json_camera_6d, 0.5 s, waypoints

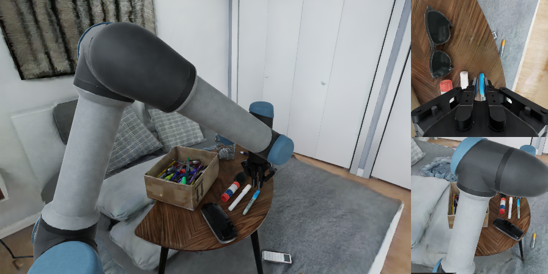R 191 169 866, 5 89 44, 81 22 -54, 13. Camera 599, -6 -89 -45
{"arm": {"position": [0.191, 0.169, 0.866], "rotation": [0.585, -0.388, 0.712, 0.810, 0.222, -0.543], "gripper": 0.013}}

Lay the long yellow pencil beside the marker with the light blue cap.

{"arm": {"position": [0.059, 0.024, 0.874], "rotation": [0.542, -0.421, 0.728, 0.839, 0.329, -0.434], "gripper": 0.013}}
